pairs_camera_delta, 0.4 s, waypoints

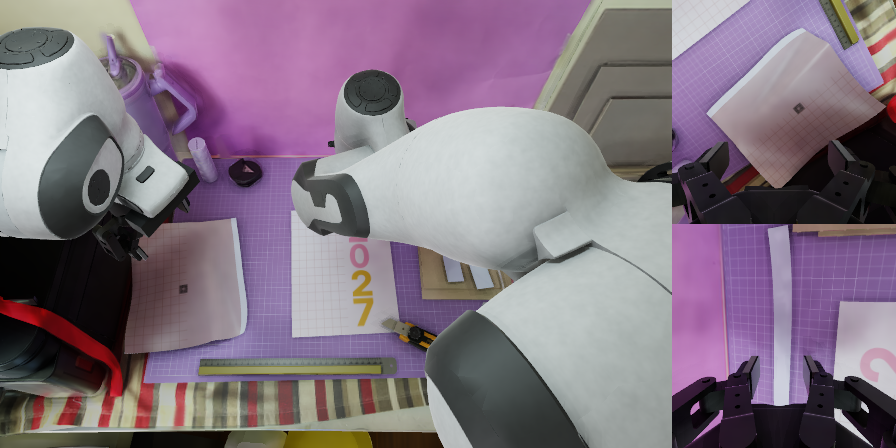R 39 -91 853, -1 21 98, 5 98 -21, 39. L -256 9 652, -1 48 88, -52 75 -41, 85. Camera 757, 1 -47 -88

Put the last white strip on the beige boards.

R: position x=-38 y=-1 z=+11 rotation rx=-15.8 ry=+0.8 rz=+0.9 | L: position x=+0 y=+0 z=+0 rotation rx=-0.1 ry=+0.0 rz=+0.0
